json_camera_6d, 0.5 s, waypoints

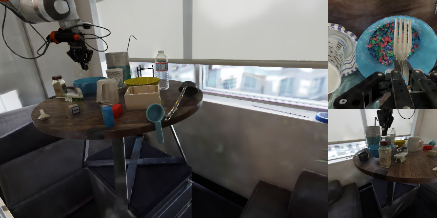R -397 -209 873, 7 83 56, -98 -5 20, 12. Camera 241, -5 -93 -37
{"arm": {"position": [-0.397, -0.209, 0.873], "rotation": [-0.197, 0.562, -0.803, -0.978, -0.051, 0.204], "gripper": 0.012}}

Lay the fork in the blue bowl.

{"arm": {"position": [-0.394, -0.172, 0.920], "rotation": [-0.223, 0.580, -0.784, -0.969, -0.044, 0.243], "gripper": 0.000}}
